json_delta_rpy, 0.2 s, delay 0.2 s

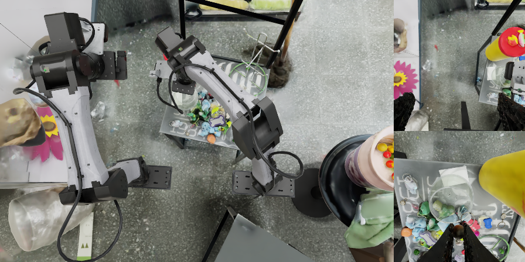R 295 68 140, 6 9 -99, 99 -13 5, 13. L 273 261 318, 46 2 -89, 3 -100 -1, 94. Camera -30 -17 982, 20 4 -98, 6 -100 -3

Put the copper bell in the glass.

{"right": {"position": {"x": 0.6, "y": 4.1, "z": -5.8}, "rotation": {"roll": -0.6, "pitch": 0.3, "yaw": 0.6}, "grip": 0.09}}
